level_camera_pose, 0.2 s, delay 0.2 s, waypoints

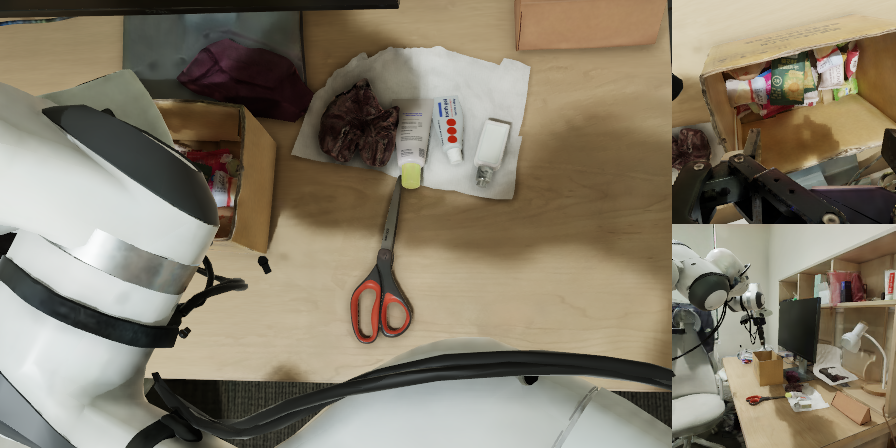R -298 620 158, -16 97 19, -94 -20 27, 88. Camera 868, -15 97 17, 99 15 0
R425655289484597519406480527088

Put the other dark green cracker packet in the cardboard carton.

done
